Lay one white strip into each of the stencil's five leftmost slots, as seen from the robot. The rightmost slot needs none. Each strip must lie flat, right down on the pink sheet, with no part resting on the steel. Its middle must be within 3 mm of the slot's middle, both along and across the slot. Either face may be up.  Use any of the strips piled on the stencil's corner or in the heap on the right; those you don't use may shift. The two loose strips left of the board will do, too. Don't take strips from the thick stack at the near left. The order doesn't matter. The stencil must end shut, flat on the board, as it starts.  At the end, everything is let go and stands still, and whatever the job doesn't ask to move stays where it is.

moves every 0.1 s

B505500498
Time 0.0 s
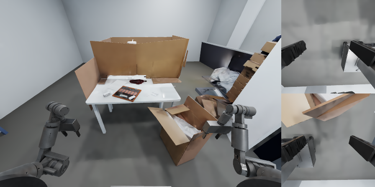C536 R635680350498600499600502499096e643661297 L367677349500600498600500497096e363661299 E500536

B510500499
B515500499
B519500499
B521500500
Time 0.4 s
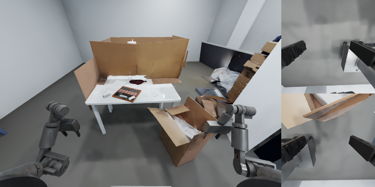C536 R635680350498600499600502499096e643661296 L367677349500600498600500497096e363661299 E500536

B521500500
B521500500
B521500500
B521500500
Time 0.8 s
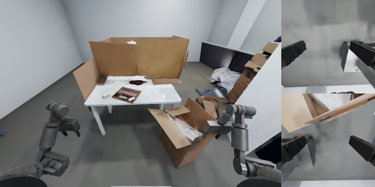C536 R635680350498600499600502499096e643661296 L367677349500600498600500497096e363661299 E500536

B521500500
B521500500
B521500500
B521500499
